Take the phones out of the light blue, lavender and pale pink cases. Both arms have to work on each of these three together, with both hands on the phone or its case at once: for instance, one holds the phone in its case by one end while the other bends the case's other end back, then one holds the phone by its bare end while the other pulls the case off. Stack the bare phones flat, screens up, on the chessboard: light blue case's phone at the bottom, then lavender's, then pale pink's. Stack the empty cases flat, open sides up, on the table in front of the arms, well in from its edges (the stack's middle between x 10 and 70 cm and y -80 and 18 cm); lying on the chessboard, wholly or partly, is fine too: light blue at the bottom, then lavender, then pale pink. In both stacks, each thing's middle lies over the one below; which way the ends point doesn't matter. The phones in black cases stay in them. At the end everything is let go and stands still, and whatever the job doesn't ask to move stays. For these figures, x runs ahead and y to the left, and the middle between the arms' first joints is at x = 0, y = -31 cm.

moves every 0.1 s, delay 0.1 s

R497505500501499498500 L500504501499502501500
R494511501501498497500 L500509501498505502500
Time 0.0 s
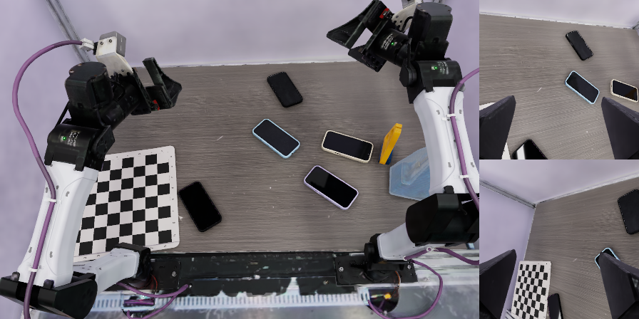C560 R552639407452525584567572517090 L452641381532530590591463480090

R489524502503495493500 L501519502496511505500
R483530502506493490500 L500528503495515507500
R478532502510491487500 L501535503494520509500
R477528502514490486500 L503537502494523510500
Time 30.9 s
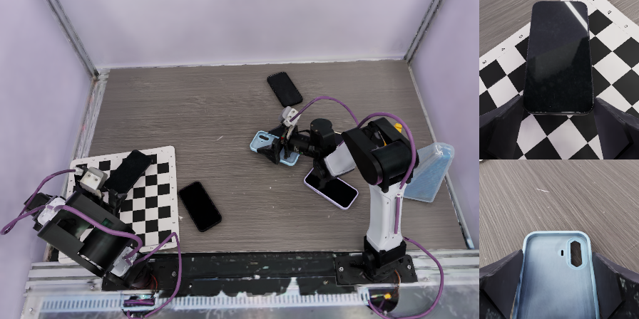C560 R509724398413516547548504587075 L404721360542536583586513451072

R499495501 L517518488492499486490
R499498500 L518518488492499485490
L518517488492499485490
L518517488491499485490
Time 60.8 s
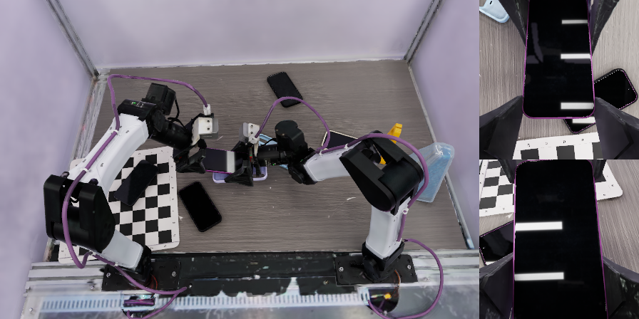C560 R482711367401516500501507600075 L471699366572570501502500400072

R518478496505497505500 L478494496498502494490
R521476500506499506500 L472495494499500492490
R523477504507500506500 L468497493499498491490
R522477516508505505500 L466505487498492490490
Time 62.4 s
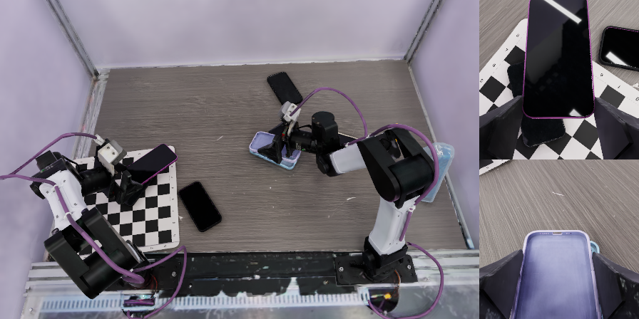C560 R509718393412521543545508589075 L420707360560550563571503430072

R497485517510504505500 L475520489505481490490
R496480515511503505500 L489516493504489491490
R496479513511502505500 L495516494503492491490
R496480512510502505500 L498516496503494491490
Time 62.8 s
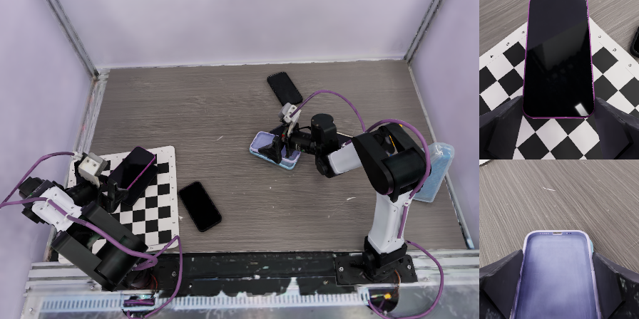C560 R510721395413521545548507588075 L409710358546545577585505447072

R496483511509501505500 L502521495502495490490
R496486510509501505500 L504525496501497491490
R496487509508501504500 L511526497500500490490
R496486509509501504500 L513525497499501490490
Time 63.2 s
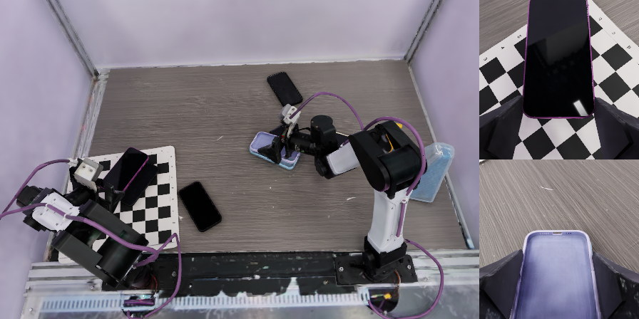C560 R510723396413520546548506588075 L405713357541542581588506452072

R497482508509501504500 L513522497499501491490
R497480508509501504500 L513521497499501491490
R497480508508501504500 L514518497499501491490
R497480508508501504500 L515518496498501490490
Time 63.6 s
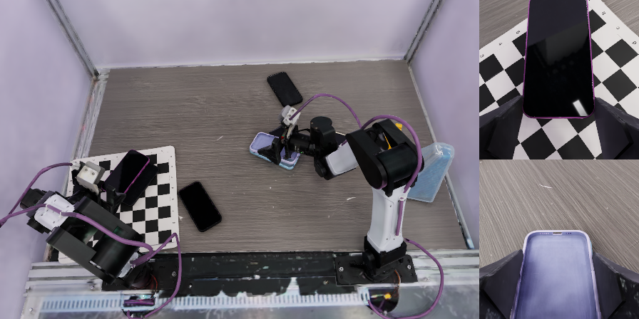C560 R510724396413520546548506588075 L405717358541542581588507452072

R497480507508501504500 L516519495498501490490
R497480507508501504500 L516519495498501489490
R497482507507501504500 L517520495498501489490
R498485505505501503500 L516517495498501489490
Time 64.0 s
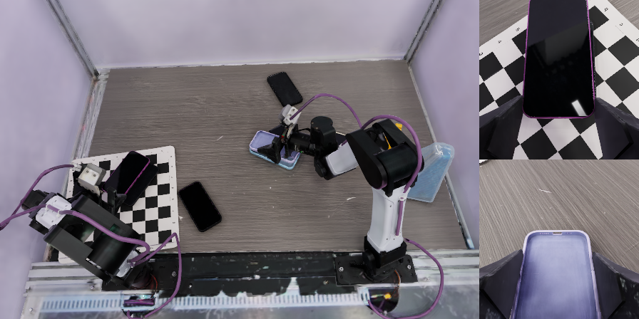C560 R509722397413517547548504588075 L404719358540542581588508452071

R498489504504501502500 L516514495498501490490
R499492502 L517512495498501490490
R499495501 L517511494498501490490
R499496500 L518511494498501489490
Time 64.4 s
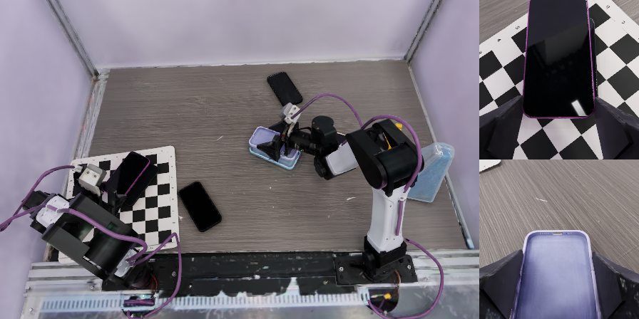C560 R509720398414514548549502587075 L404720358540542581588508452071

R498497500 L518511494498501489490
R499498500 L516510495498501490490
R499498499 L511506497498501493490
R499497500 L506502499499501496490
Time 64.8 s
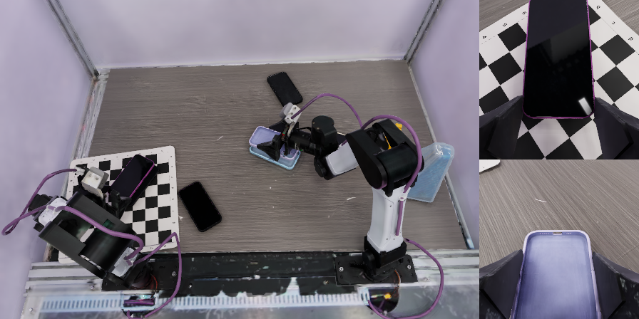C560 R509720398414514549549502587075 L407723357543540581588501452071

R499498499 L504500499
R499498500 L503500499
R499498500 L502500499
R500498500
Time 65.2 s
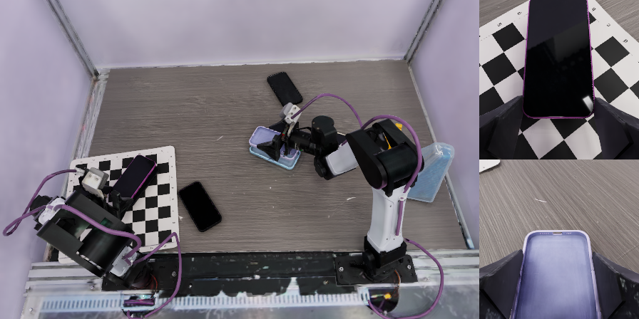C560 R509720398414514549549502587075 L408723356545539580588498452071

R500498500
R500498500
hold
hold
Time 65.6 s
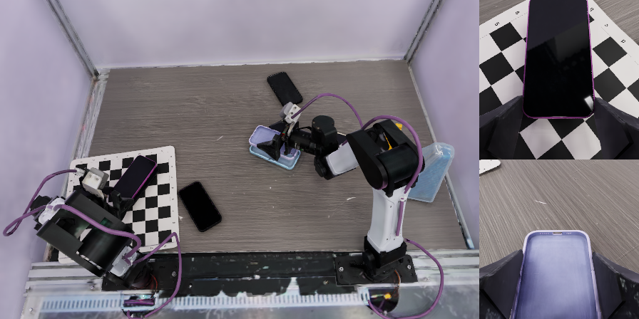C560 R509719398414513549549501587075 L409723356545539580588497452071

hold
hold
hold
hold
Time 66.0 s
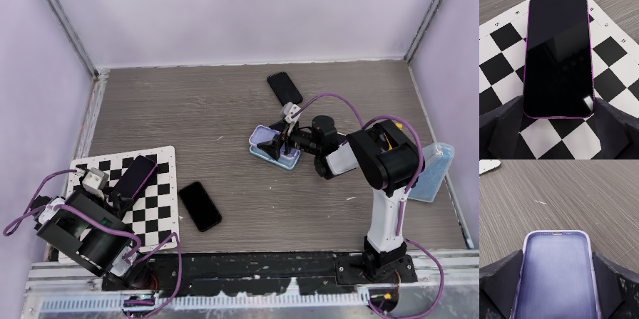C560 R509719398414513549549502587075 L409723356545539580588498452071

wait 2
R500503500 L499503501
R500507500 L499506501
R500514500 L498512501
R500521500 L499517500
R500526500 L500519500
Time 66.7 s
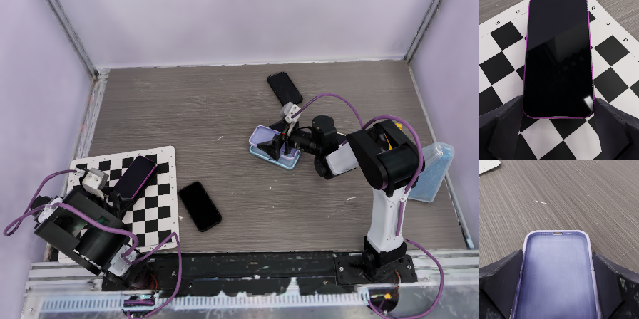C560 R509719398414513549549501587075 L408724357545539580588498452071

R500530499 L501519499
R500525499 L500514500
R500519499 L500510500
R500513499501500500515 L500506499501500502519
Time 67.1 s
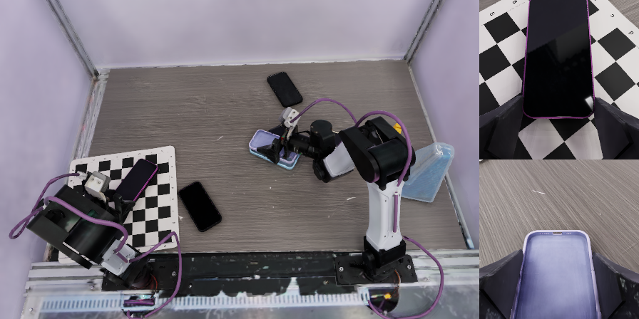C560 R509725399414514549549502587075 L408728357545539580587497452071

R500511499500500500515 L501504499501500501519
R501509499500500500512 L502501498500500501517
R501509498 L502500497
R501503498 L502489497
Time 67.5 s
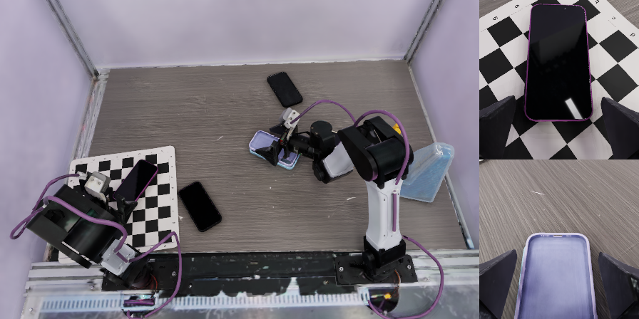C560 R509725399414513549549501587089 L408728357546538581587499451089

R501497498 L502478497
R502483498 L505468497497501501500
R504470498498499498500 L508464497496503501500
R513468498496499494500 L520473495493509501500
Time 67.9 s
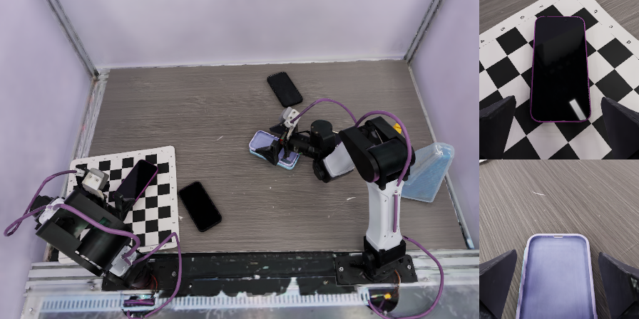C560 R509723399414513549549501587089 L408721358545537581587502451089

R523477497493498489500 L531483493490513501500
R537497497488497482500 L538492491488517502500
R547515495483497477500 L537496490487518505500
R550526490480496474500 L534497490487518508500
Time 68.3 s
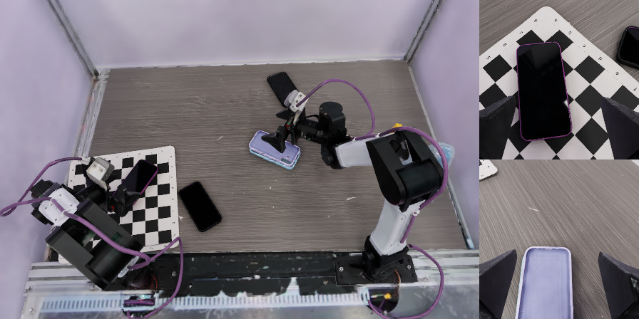C560 R515709401415519549550497587089 L417713358556539573579501439089

R550528485478494473500 L532497490487517510500
R549528481478493473500 L530498490488517511500
R550525479478493474500 L529498490488516512500
R551524476478493474500 L527498491488515512500
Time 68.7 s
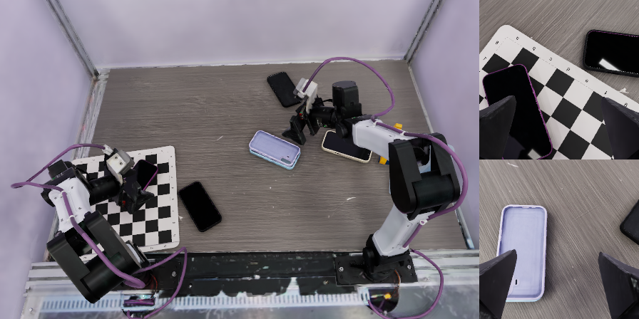C560 R530710403423545545549496587089 L429710357568546556563501422089

R553523476479494474500 L526498492489515513500
R554525477479494473500 L525497493490514513500
R555529478477495473500 L524497493491514514500
R556532478476495472500 L523497494492514514500
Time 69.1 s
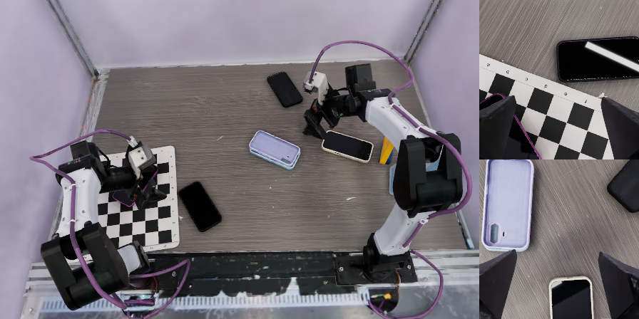C560 R544707403434565538545494589089 L441708356575554538545501410089

R557531477476495472500 L522497495492513515500
R555527477478495473500 L520498497493512515500
R554523477479496475500 L519500497493512515500
R549521478480496477500 L515501498495510514500
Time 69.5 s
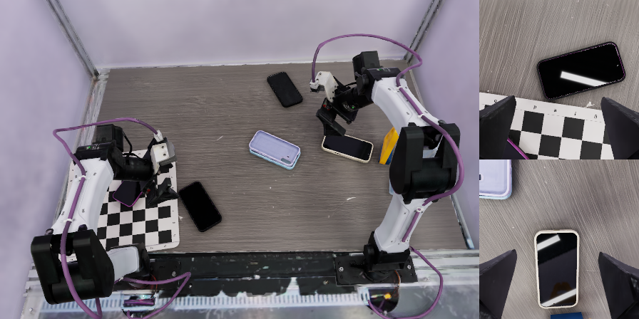C560 R559710402452584527542494591089 L452705354577561520525501403089

R544520480481497480500 L512501499496508514500
R531520482484497486500 L503502500497503512500
R525520483485498488500 L501502501498502511500
R523519484486498490500 L500502502499502511500
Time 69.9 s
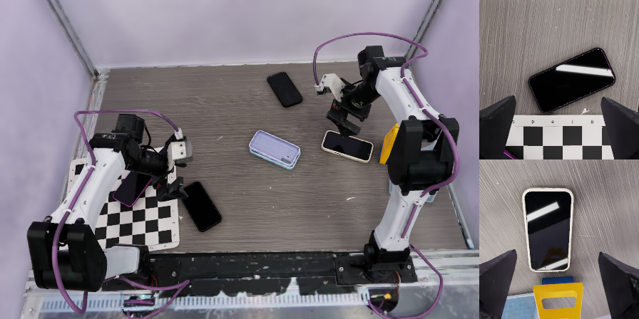C560 R569710400468593519539495592089 L459703353575566509513499401089

R519520487488498492500 L502502502499503511500
R515523489489499494500 L502501502499503510500
R511525488490499497500 L500501503500502510500
R507527489491499498500 L499502502500502510500
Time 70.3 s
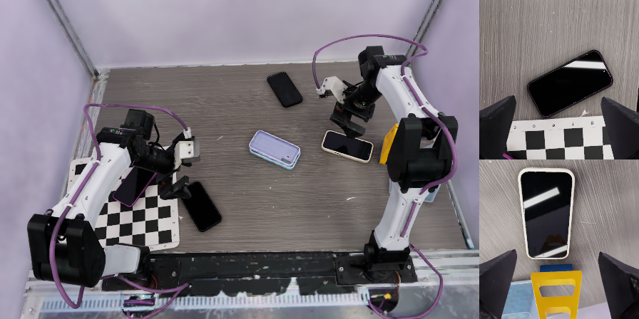C560 R573711399474596515538496592089 L462703353573568504507499400089

R506526489491500499500 L497502502500501509500
R505528489491500499500 L497502503500501509500
R505528490492500500500 L497502503500501509500
R504528490492500500500 L498502503501501509500
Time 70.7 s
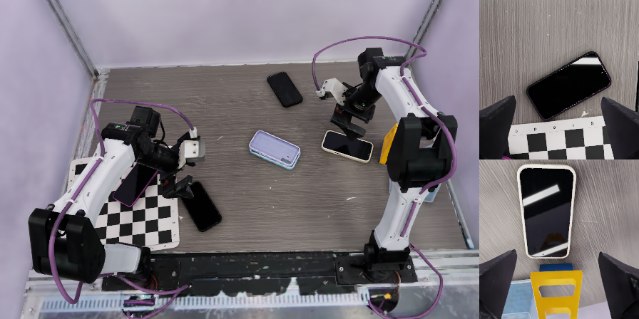C560 R574713399476596514537496593089 L464702353571570500503498400089

R504528490492500500500 L495502503501500508500
R504528491492500500500 L493503503501498508500
R504526491492500500500 L491503504501497507500
R504525491492500500500 L492503504501497507500
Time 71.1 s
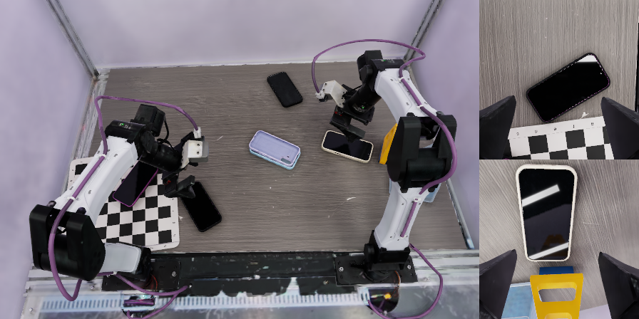C560 R574715399476596514537496593089 L465702352570571499500498400089

R504523490492500500500 L492503504501498507500
R504523490491500500500 L493502504501498506500
R504523489491500500500 L494502503501498505500
R504522489491500500500 L496502501501499503500
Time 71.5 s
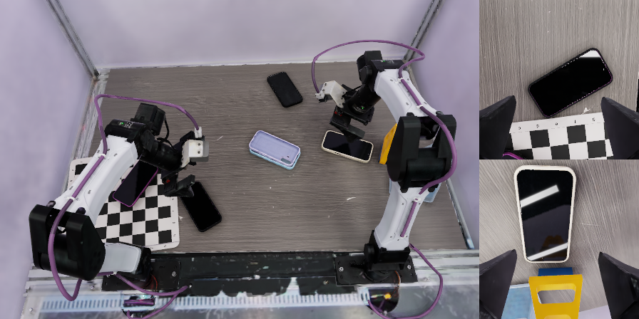C560 R574715399476596514537496593089 L464702353568574500502499400089

R504520489492500500500 L498502500
R502512491494500500500
R501504495
R500499498
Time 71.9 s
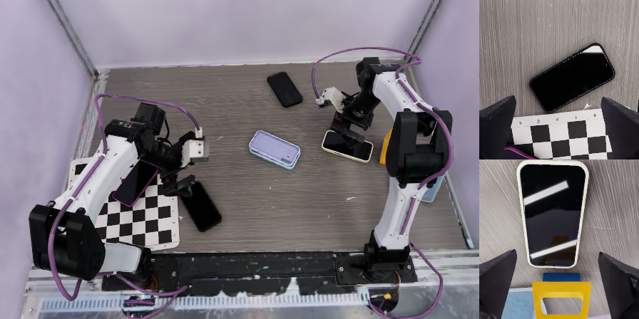C560 R575721397476597508538502593089 L463703353566576501503499400089

R499498499
R499498499
hold
R500498500
R500498501
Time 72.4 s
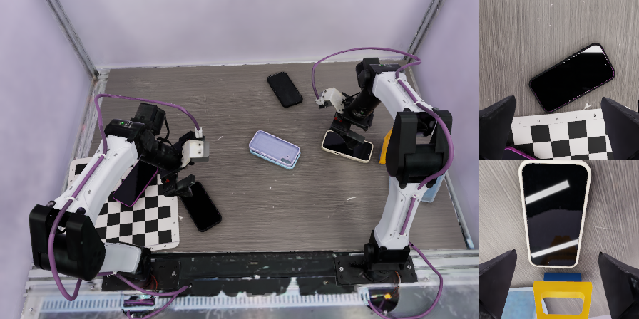C560 R575721397476597507538502593089 L463703353566576501503499400089

R500498501
R500498502
R500498502
R500498502
R500498502
R499498502
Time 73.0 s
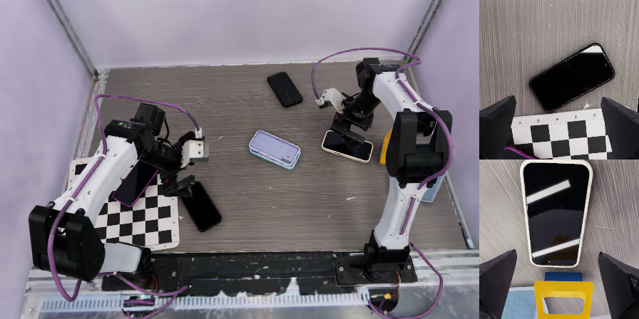C560 R575721396476597507538503593089 L463703353566575501503499400089

R500498502
hold
hold
hold
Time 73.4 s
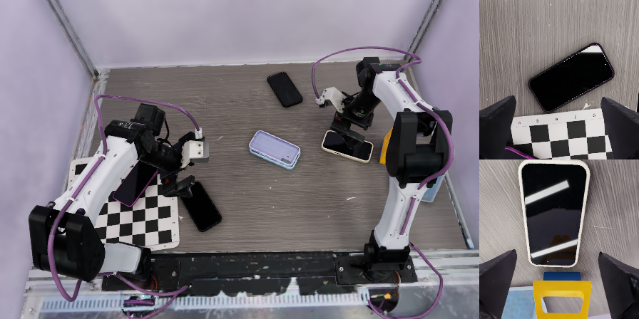C560 R575721397476597508538502593089 L463703353566576501503499400089

hold
R499505499
R498509499
R497517498
R496524495500502500500
R496528495
R495526497
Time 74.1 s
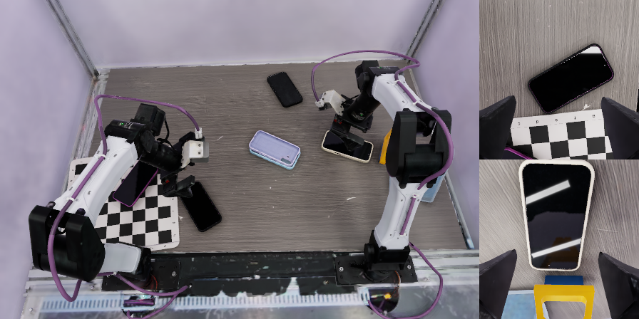C560 R575724396476597507538503593089 L463703353566575501502499400089

R496520501
R496518502
R497517501
R497517500
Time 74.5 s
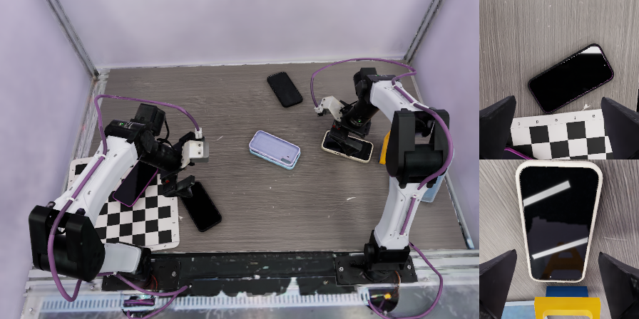C560 R575729395476597508539502592089 L463703353566575501502499400089

R497515499
R497516498
R497517497
R497518497
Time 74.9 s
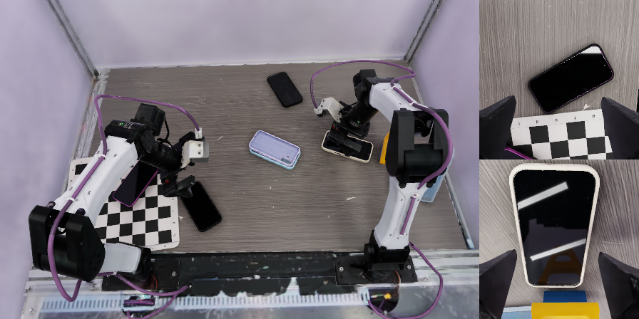C560 R575731396476597509539501592089 L463703353566575501502499400089

R497517496
R497515497
R497512497
R497510497
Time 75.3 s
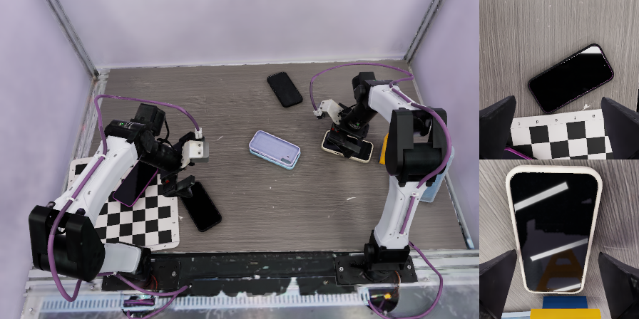C560 R575733396476597509539501592089 L463703353566575501502499400089

R497510496
R497510495
R497509495
R497505497
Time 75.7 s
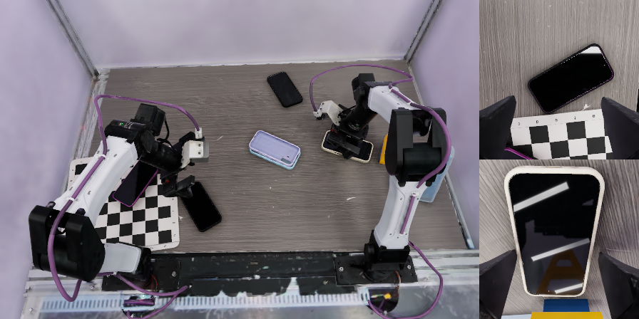C560 R575734395476597509539502592089 L463703353566575501502499400089

R498501500
R498499501
hold
hold
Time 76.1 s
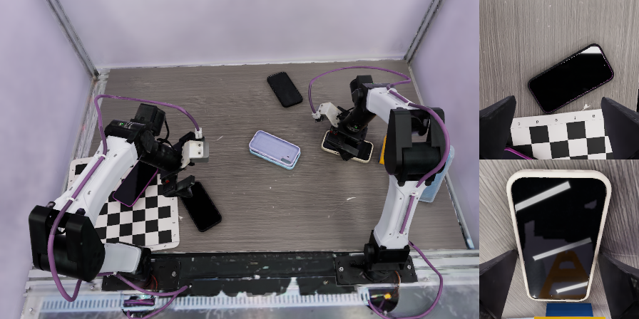C560 R574735395476597508540502592089 L463703353566575501502499400089

hold
R500499500500500500471
R500499500500500500471
R500499500500500500479
R500499499499500500486
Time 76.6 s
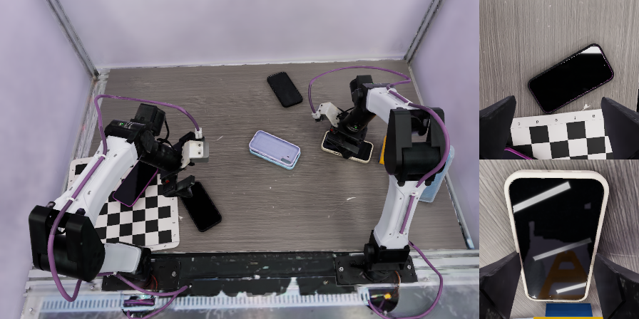C560 R574735395476597509540502592075 L463703353566575501502499400089

R500499499499500500485
R500499499499500500485
R499495501
R498491502
R493477504
R489463507
R490464508
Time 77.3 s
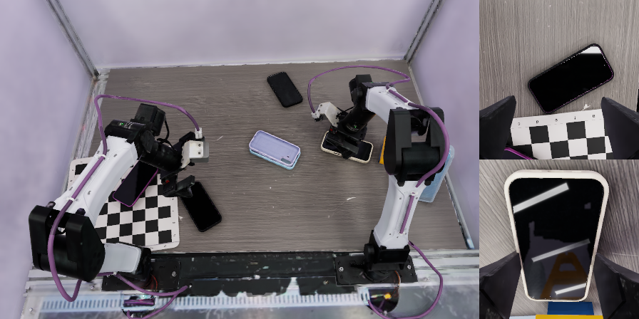C560 R573734395476597507540503592075 L463703353566575501502499400089

R489460505
R488458499
R491463497
R485467491502498500490
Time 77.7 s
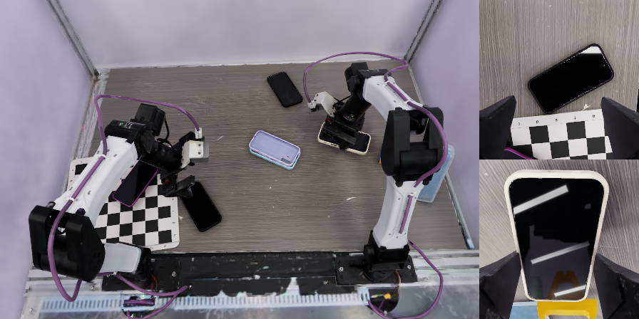C560 R569725397476597507539503592075 L463703353566575501502499400089

R481475481502495500490
R476480469501493500490
R472481463503491501490
R472483462504491501490
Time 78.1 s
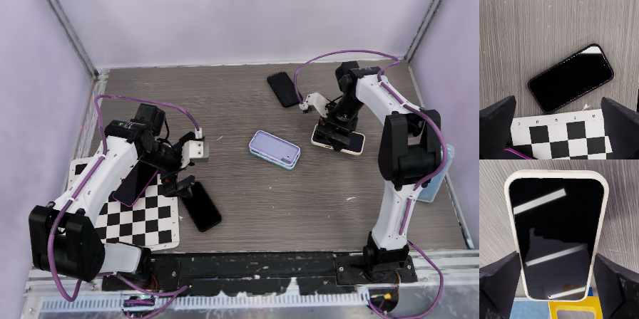C560 R563722392476597503534505594075 L463703353566575501502499400089

R472486464504491501490
R472488468505491502490
R471490471506491502490
R472492471506491502490
